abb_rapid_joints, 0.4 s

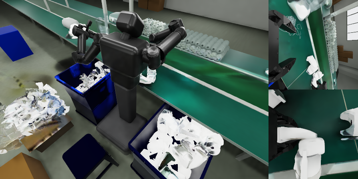R joints 66 -165 -56 -108 -127 55 -20, 325 -43 30, 0 0 -100, 94 -35 0, 48. L joints 24 34 75 -121 3 49 -96, 264 555 215, 73 -38 -57, -46 -89 0, 94. Camera -641 -521 847, 56 39 -73, 57 -82 0
T_ROB_R: MoveAbsJ [65.8,-165.5,-55.6,-108.0,-126.9,54.8,-19.8], vmax, fine, tool0;
T_ROB_R: g_MoveTo 48.1;
T_ROB_L: MoveAbsJ [24.5,34.0,74.6,-121.3,3.5,49.1,-95.9], vmax, fine, tool0;
T_ROB_L: g_MoveTo 94.4;

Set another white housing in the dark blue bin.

T_ROB_R: MoveAbsJ [62.7,-164.3,-57.0,-108.9,-128.7,57.0,-19.0], vmax, fine, tool0;
T_ROB_R: g_MoveTo 5.2;
